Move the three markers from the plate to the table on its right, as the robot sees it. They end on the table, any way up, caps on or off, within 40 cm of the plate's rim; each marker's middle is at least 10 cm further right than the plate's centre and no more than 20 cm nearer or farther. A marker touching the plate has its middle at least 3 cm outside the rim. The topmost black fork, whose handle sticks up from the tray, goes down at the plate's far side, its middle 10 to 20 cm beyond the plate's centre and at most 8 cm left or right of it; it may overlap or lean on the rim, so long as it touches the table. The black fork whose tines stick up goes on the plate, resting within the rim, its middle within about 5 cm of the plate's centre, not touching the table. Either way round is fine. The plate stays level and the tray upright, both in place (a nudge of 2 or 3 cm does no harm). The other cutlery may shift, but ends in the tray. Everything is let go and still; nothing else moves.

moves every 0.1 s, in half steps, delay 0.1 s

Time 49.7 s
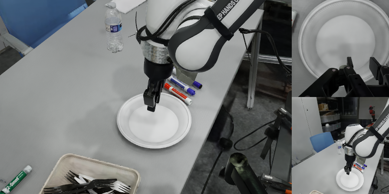C545 R505661400492600498470496405035e597522375

R406506376506432513500
R400508377506432513500
R392510378504438513500
R386510377504442513500
R384514379502452512500
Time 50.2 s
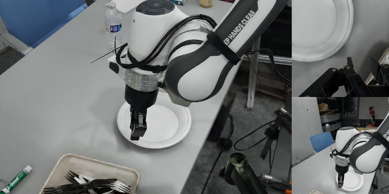C545 R492659373486599496512498401035e593523370

R382516378503458510500
R389534396501472508500
R399548411501484504500
R419564446500492502500
R435572477
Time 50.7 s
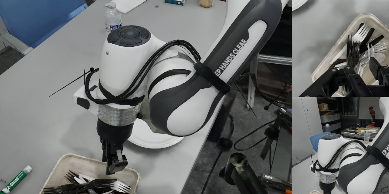C545 R478661350483598493534499406035e584529367

R449560501
R458540512502506502500
R462522513503506505500
R464512509503506505500
R467508505503504505500
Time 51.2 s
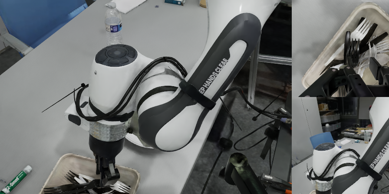C545 R475668348484598492535498406035e578535367

R469510504501504504500
R475512503
R483512504
R490508503
R496502501
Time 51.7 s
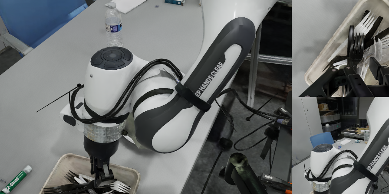C545 R471669349483598493534500406035e576537367

hold
R502494500
R504494501
R504496501
R506496501
R506496501
R506496501
R506496501
R506496501
R506496501
R506496501
R506496499
R506498499
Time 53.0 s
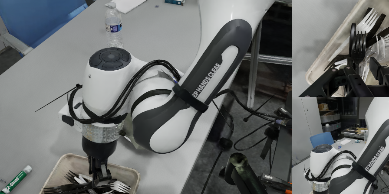C545 R470669349482598493533500406035e575538367

R506500499
R506500499
R504500499
hold
hold
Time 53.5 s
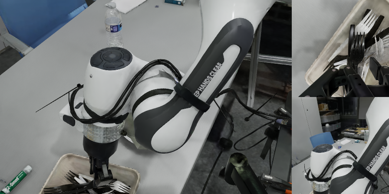C545 R471669349482598493533500406035e576537367

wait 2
R498514502
R495526503
R492536503
R488544502
R484546502
R482546501
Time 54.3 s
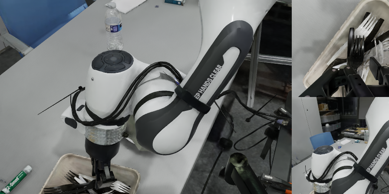C545 R472672349483598493534499406035e575538368

R480536501
R478526501
R476520501
R476516501
R478514501
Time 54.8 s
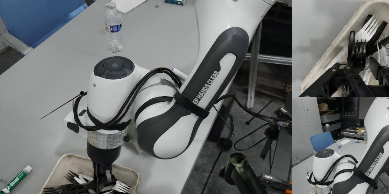C545 R472675349483598493534499406035e573540368

R484512498
R490508499
R494504499
hold
R502496500
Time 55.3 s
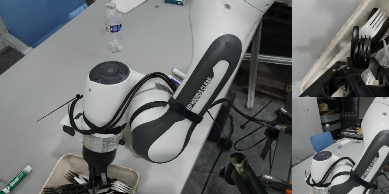C545 R469677349482598493534499406035e572543367

R504496501
R504496501
R504496501
R504496501
R504496501
R504496501
R504496501
R504496501
R504496501
R504496501
R506496501
R506498501
R506498501
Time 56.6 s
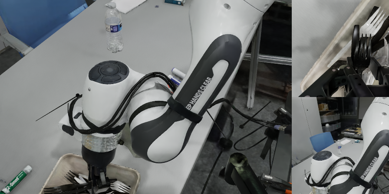C545 R469677349482598493533500406035e571543367

R506500501
R506500501
R506500499500500500464
R506500499500498500464
R504500499500500500469
R502500498500500500476
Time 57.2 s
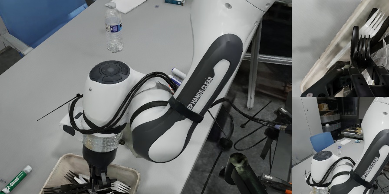C545 R470677349482598493534500406023e572542367

R500500500500500500476
R498500500500500500476
hold
hold
R500482500
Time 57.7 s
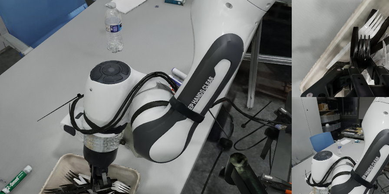C545 R470677349483598493534500406023e572542367

R500466500
R505436509
R512412514500498498490
R519408553501490496490
R524414590501484494490
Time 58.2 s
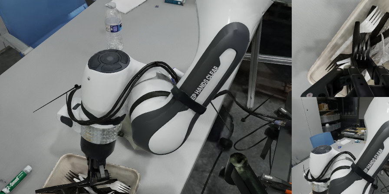C545 R469669351482598495534501406023e575538368

R523446626501474492490
R522476646501466490490
R515498650500460488490
R508508645500456488490
R495508639498452488490
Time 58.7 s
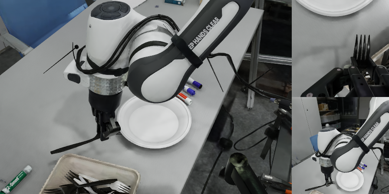C545 R474659378488599499548505412023e583533376

R485510637498450488490
R479514638497450490490
R476518644499450490490
R475526648499452492490
R475534650499454492490
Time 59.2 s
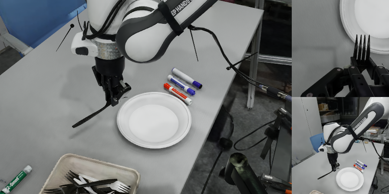C545 R478658407497600501570503429023e583537386

R472566625499462494490
R472596599497468494490
R470612556496476497490
R470614526496484499490
R468596510496488501490
